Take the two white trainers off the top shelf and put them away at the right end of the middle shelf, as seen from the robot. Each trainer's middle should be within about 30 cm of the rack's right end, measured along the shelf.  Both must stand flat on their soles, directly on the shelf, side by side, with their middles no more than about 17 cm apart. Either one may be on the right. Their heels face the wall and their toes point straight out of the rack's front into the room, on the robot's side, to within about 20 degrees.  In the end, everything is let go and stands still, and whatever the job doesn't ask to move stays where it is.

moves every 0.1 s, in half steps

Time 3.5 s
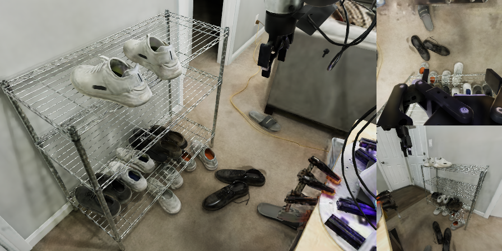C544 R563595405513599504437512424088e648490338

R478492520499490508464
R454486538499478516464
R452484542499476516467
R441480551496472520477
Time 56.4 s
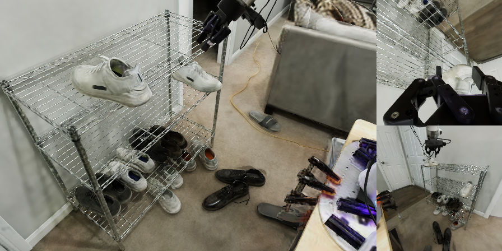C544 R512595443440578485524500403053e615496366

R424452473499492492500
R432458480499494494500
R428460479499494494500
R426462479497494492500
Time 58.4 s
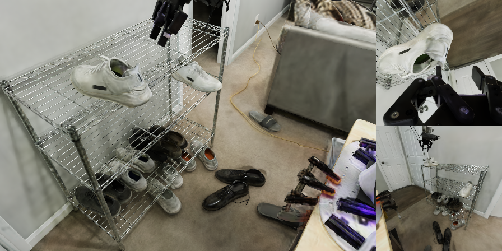C544 R479579415455584469548494412053e603502365

R467490515
R470492517
R474494520
R476496520
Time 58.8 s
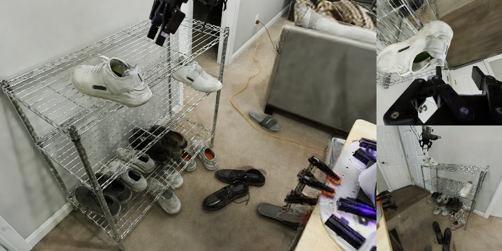C544 R478579415456584469549494413053e602503365

R478496520
R478494520
R480490516
R487488511
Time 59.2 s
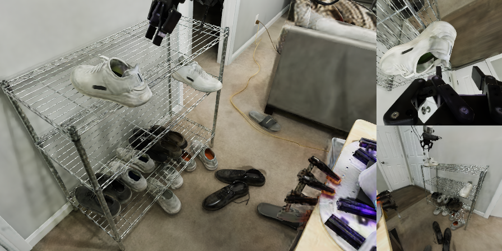C544 R476579417456585470546492412053e599505366

R491488505
R498492500
R502496498
R504498498
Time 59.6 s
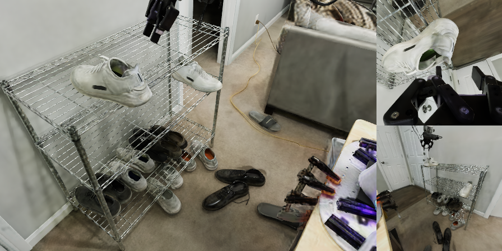C544 R475578418456584470546493412053e599505367

R504500498
R504500498
R504500498
R504500498
R504500498
R504500498
R504500498
R504500498
R495508493502484498500
R485516491502470496500
R473520492504458496500
R456524498504450498500
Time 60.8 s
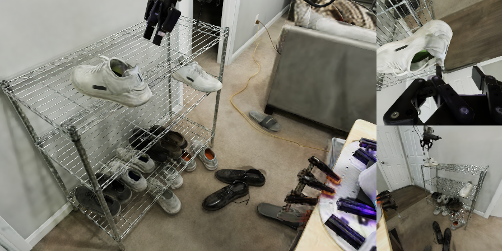C544 R475579415462586465556491418053e596508368

R448530501506448499500
R442534503506446499500
R440540503506446499500
R436542500504444498500
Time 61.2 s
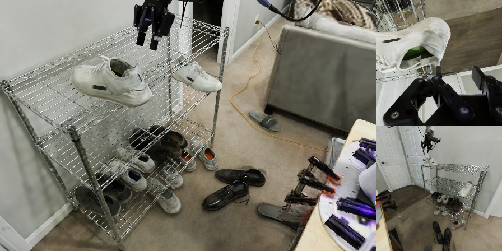C544 R471583412475587458574490434053e587518374

R440554497504454500500
R442566493504462502500
R453574490504474504500
R461572486501482506500
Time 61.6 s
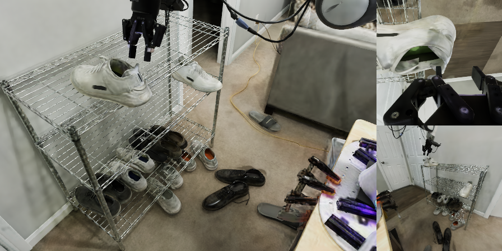C544 R466592410484588455584488446053e579532379

R469562485501488506500
R473550486501492508500
R471540485503496508500
R473530488503496508500
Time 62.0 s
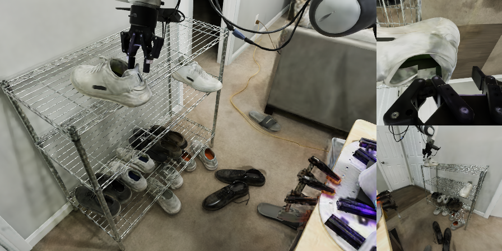C544 R465599409486588455585487449053e577535379

R477528488503496508500
R479526490503496508500
R481528492501496508500
R481528490501498508500
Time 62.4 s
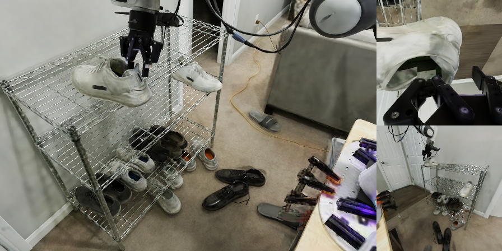C544 R465602407486588455585488449053e577535378

R481528490501498508500
R479528488501498508500
R481524488501496508500
R481516490501496508500
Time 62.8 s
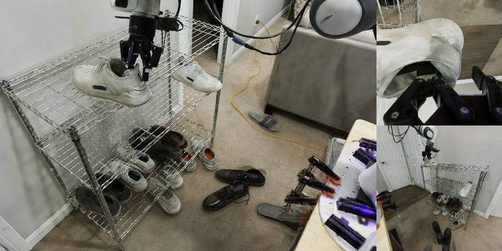C544 R464605406486588455585487449053e577535377

R480512494501496508500
R480508496501498508500
R480508496501498510500
R480508496501498510500
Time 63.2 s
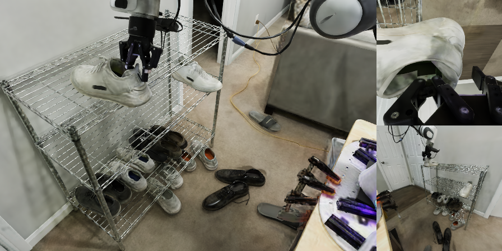C544 R464605406485588455585488449053e577535377

R484508495501498508500
R490504495
R496500496
R498496496
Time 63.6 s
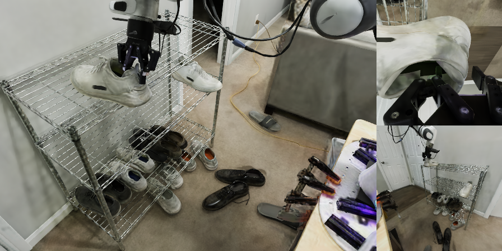C544 R462607406483588456586491450053e576535377

R500494498
R502494498
R502494498
R504496500
